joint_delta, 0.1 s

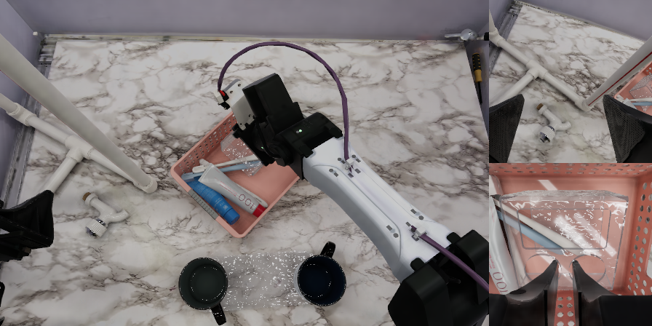R joints 33 121 101 -38 -3 -15, 425 -24 97, 41 35 -84, 73 -67 8, 15. L joints 16 32 41 -20 13 -14, 255 335 272, 98 6 -20, 11 -96 27, 86. Camera 148 0 756, 34 1 -94, 2 -100 0

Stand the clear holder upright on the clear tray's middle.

R498444399645535469485
